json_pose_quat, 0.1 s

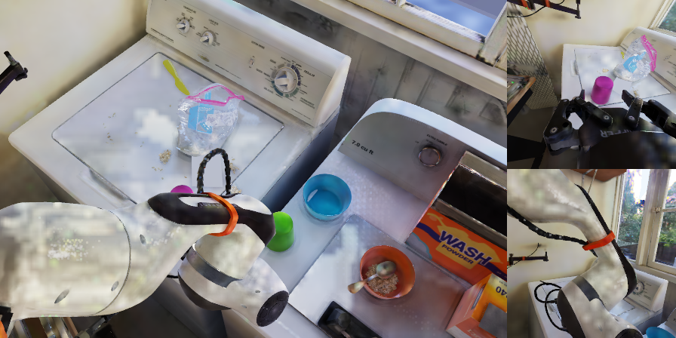R 430 89 104, 2 89 -46, 99 3 12, 88. Camera 293 -334 934, 33 43 -84, 80 -60 0
{"arm": {"position": [0.430, 0.089, 0.104], "rotation": [0.338, -0.572, -0.634, -0.396], "gripper": 0.088}}

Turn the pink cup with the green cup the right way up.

{"arm": {"position": [0.444, 0.093, 0.109], "rotation": [0.353, -0.589, -0.600, -0.411]}}
